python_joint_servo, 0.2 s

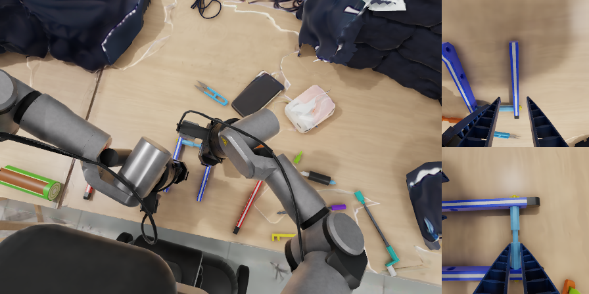R joints -48 -34 50 -83 113 -66 46, 373 -20 19, 0 42 -91, 100 0 0, 13. L joints -83 37 -95 -119 -125 -73 -19, 294 49 61, 20 -1 -98, 1 100 -1, 39. Camera 189 -120 911, 21 6 -98, 26 -97 0
right.servo_j([-0.837, -0.599, 0.881, -1.454, 1.976, -1.160, 0.808])
right.gripper.move(0.013)
left.servo_j([-1.450, 0.654, -1.652, -2.073, -2.181, -1.272, -0.323])
left.gripper.move(0.039)

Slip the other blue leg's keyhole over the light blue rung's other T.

right.gripper.move(0.000)
left.servo_j([-1.450, 0.663, -1.650, -2.076, -2.179, -1.271, -0.322])
left.gripper.move(0.040)
